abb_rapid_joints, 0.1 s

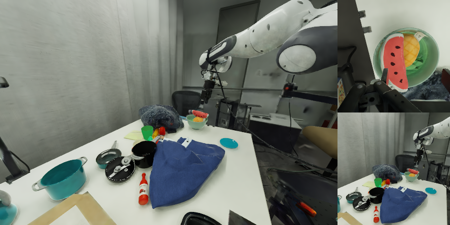R joints -13 49 -43 -65 42 103 -47, 621 -440 206, 13 10 -99, 11 99 12, 78. Camera 429 357 410, 50 -80 -33, -85 -53 -1
MoveAbsJ [-12.6,49.0,-42.9,-65.4,41.9,103.4,-47.2], vmax, fine, tool0;
g_MoveTo 77.7;

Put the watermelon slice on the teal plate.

MoveAbsJ [-10.0,51.9,-44.5,-65.3,39.4,108.3,-46.1], vmax, fine, tool0;
g_MoveTo 78.1;
